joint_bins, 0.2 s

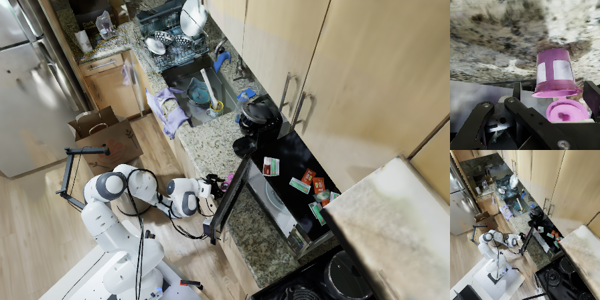R joints -97 -53 111 -150 0 204 69, 577 20 42, 71 -37 -60, 48 88 2, 69. Camera -18 -451 1654, 40 33 -85, 66 -75 2

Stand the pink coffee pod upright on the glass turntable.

128 128 128 128 128 129 128 199
